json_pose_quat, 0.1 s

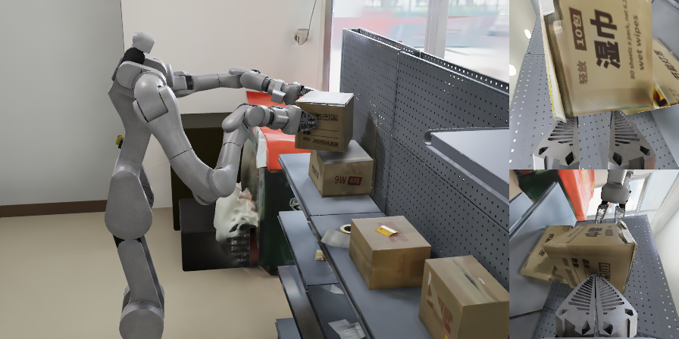R 455 161 308, 82 51 -25, 21 14 97, 0. L 538 384 311, 82 -50 -27, -19 20 -96, 80. Base. Camera -42 -1848 875, 12 93 -34, 99 -13 0
{"right": {"position": [0.455, 0.161, 0.308], "rotation": [0.297, 0.382, 0.694, 0.534], "gripper": 0.000}, "left": {"position": [0.538, 0.384, 0.311], "rotation": [0.316, -0.363, 0.708, -0.516], "gripper": 0.080}, "base": [0.000, 0.000, 0.000]}

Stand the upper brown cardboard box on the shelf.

{"right": {"position": [0.454, 0.163, 0.316], "rotation": [0.296, 0.378, 0.692, 0.539]}, "left": {"position": [0.533, 0.369, 0.316], "rotation": [0.307, -0.358, 0.706, -0.528]}, "base": [0.000, 0.000, 0.003]}
